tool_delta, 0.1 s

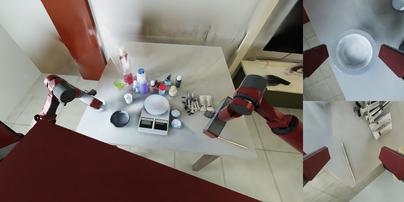R 285 604 311, 12 94 32, 57 -33 75, 92. L -301 660 456, 19 93 33, 86 0 -51, 92. Base. Head 19 54. Camera 710, 0 81 58, 100 -1 0

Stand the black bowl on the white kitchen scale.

R500500500500500500499 L509506471500500500500 E499500
